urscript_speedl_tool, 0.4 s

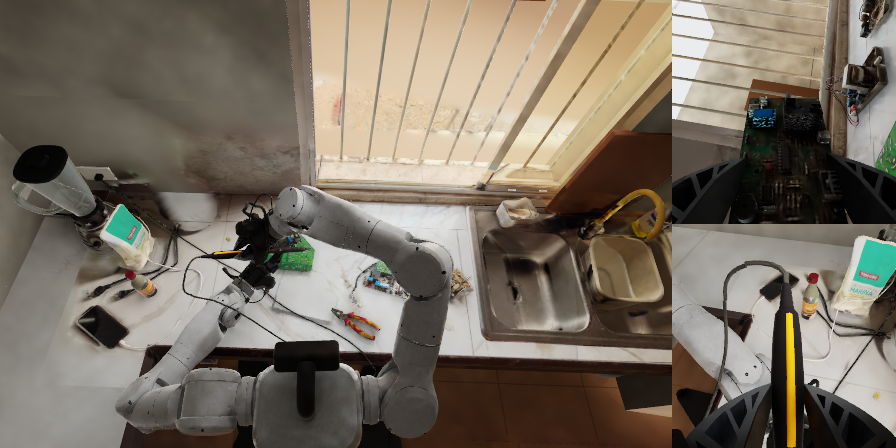R -241 943 445, -72 69 -14, -19 0 98, 21. L -167 1139 566, 59 -7 81, 17 98 -4, 65. Camera 1280, 2 87 50, 100 -2 0

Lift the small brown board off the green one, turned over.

speedl(in_tool([0.026, 0.026, 0.010, 0.01, -0.01, -0.01]), a=5) # right
rq_move(255) # right
speedl(in_tool([0.024, -0.048, -0.001, 0.40, 0.13, 0.55]), a=5) # left
rq_move(184) # left
